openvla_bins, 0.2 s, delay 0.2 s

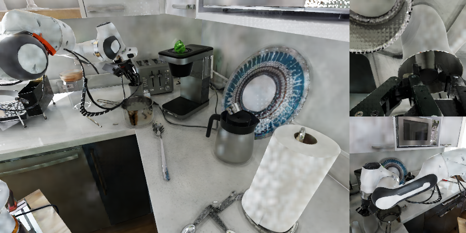R -219 -180 1059, 28 66 70, -71 -35 62, 32. Camera 548, -3 -85 -52

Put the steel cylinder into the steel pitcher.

128 130 129 128 128 128 2
